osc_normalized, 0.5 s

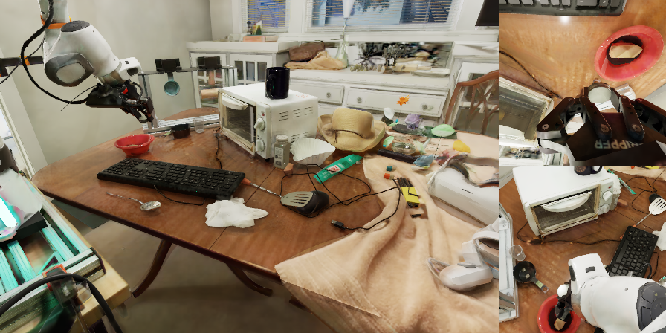R 462 257 141, 47 16 -87, -38 92 -4, 44. Camera 11 -654 417, 66 60 -46, 66 -75 -3

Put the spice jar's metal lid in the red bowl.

[-0.037, 0.176, -0.250, 0.025, -0.035, -0.072, 0.91]
